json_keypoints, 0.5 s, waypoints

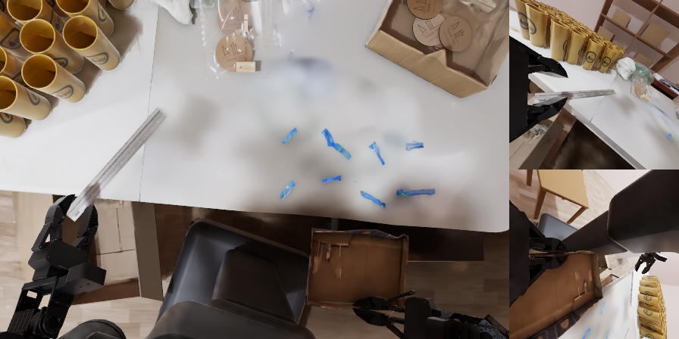R 99 -207 45, -26 75 -61, 97 22 -14, 3. L 114 417 55, 81 21 -55, -29 -67 -68, 45. Camera 265 124 851, 5 -3 -100, 33 -94 4
{"right": {"points": [130.1, -297.0, 118.3, 88.2, -209.9, 46.3, 110.2, -204.8, 43.2]}, "left": {"points": [17.1, 391.3, 121.4, 104.6, 395.0, 33.1, 123.3, 438.8, 77.4]}}

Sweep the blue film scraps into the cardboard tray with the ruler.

{"right": {"points": [145.3, -274.9, 32.5, 96.8, -190.0, -37.8, 115.7, -185.7, -42.8]}, "left": {"points": [-57.2, 395.0, 43.9, 54.0, 409.5, -7.9, 61.7, 428.3, 46.8]}}
